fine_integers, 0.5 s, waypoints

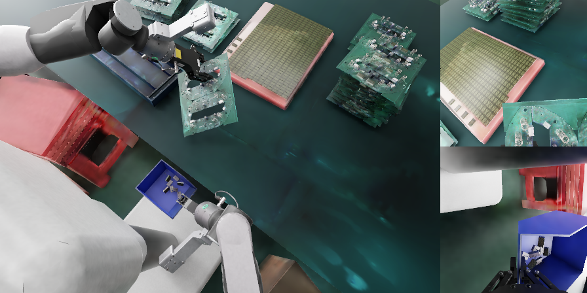R 180 -45 -2, 0 57 -82, 2 82 57, 4. L 499 114 138, 54 -37 -76, -71 -69 -18, 37. Camera 156 -191 701, 29 22 -93, 60 -80 0
18037,-4521,-234,-238,-29903,-9426,399,49853,11423,13757,25819,-11930,10486,3739

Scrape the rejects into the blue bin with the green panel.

20801,-5002,5732,-151,-29966,-9478,0,52526,15223,13089,25194,-16038,6888,0
